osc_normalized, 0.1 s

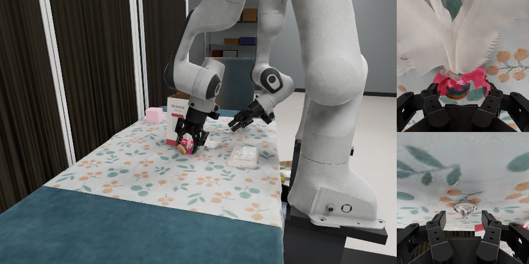R 349 -254 30, 71 36 -60, -47 89 -1, 56. L 452 59 35, 28 16 -95, -92 33 -22, 65. Camera 70 931 437, 33 -88 -34, -93 -36 0

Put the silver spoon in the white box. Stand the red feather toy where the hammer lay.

[0.000, 0.000, 0.000, 0.000, 0.000, 0.000, -0.33, 0.000, 0.000, 0.000, 0.000, 0.000, 0.000, -0.53]
